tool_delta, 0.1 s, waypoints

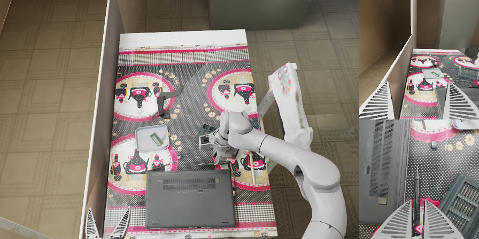R 129 1257 503, -9 100 0, -9 -1 100, 25. L -255 1075 247, -2 35 94, 100 -2 3, 119. Camera 1309, -2 87 49, 100 2 0

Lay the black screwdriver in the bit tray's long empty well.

R499498521500500499499
